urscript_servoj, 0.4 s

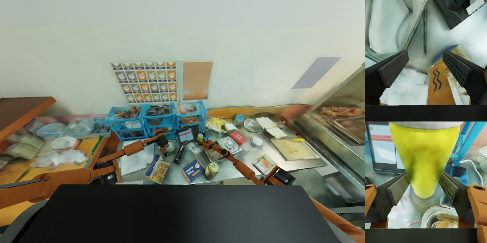R joints 129 -77 -142 -37 90 13 -54, 636 -180 75, 71 41 -58, 50 -87 0, 53. L joints -116 -91 153 -73 -18 86 4, 476 158 111, 7 3 -100, -89 -46 -8, 64. Torso joints 232. Base. Camera 56 -1 961, 69 0 -73, 0 -100 1
servoj([2.2581, -1.3384, -2.4725, -0.6446, 1.5788, 0.2332, -0.9389]) # right
rq_move(70) # right
servoj([-2.0234, -1.5817, 2.6622, -1.2812, -0.3170, 1.5037, 0.0650]) # left
rq_move(29) # left
set_torso([0.232])
set_base([0.000, 0.000, 0.0000])

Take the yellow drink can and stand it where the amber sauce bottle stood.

servoj([2.2694, -1.3473, -2.5088, -0.6083, 1.6851, 0.2159, -1.0074]) # right
rq_move(214) # right
servoj([-1.9950, -1.5994, 2.6105, -1.2723, -0.2726, 1.5032, 0.1503]) # left
rq_move(22) # left
set_base([0.000, 0.000, 0.0002])
